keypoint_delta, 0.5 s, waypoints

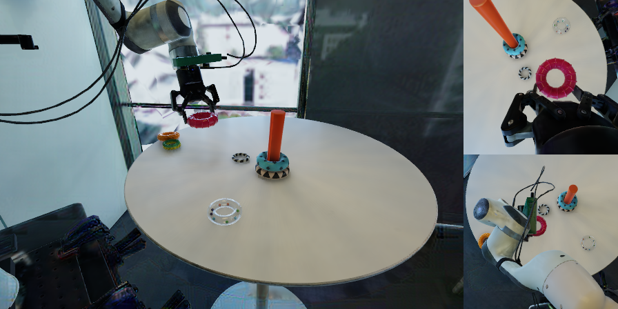R -104 255 731, 21 91 -35, -89 3 -45, 87. Camera 394, -1 46 89, 100 2 0

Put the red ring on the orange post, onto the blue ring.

R639423453469507503525496506
